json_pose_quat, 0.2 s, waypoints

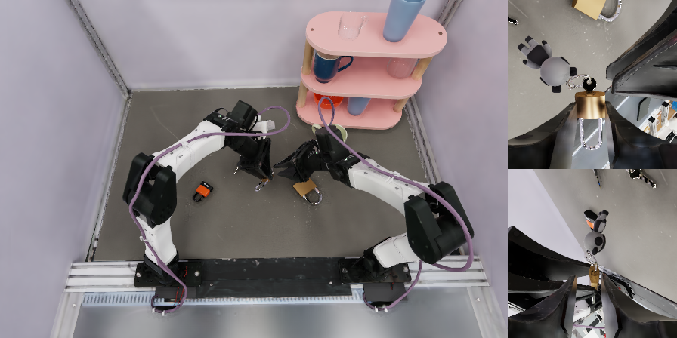R 279 -41 153, 37 70 -60, -49 -40 -77, 27. L 264 4 148, -9 -62 -78, -34 -71 61, 29. Camera -171 15 975, 48 3 -88, -1 -100 -4
{"right": {"position": [0.279, -0.041, 0.153], "rotation": [0.442, -0.836, 0.320, -0.054], "gripper": 0.027}, "left": {"position": [0.264, 0.004, 0.148], "rotation": [0.333, 0.926, -0.179, 0.015], "gripper": 0.029}}

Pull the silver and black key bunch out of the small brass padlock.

{"right": {"position": [0.278, -0.042, 0.152], "rotation": [0.439, -0.837, 0.322, -0.052], "gripper": 0.028}, "left": {"gripper": 0.000}}
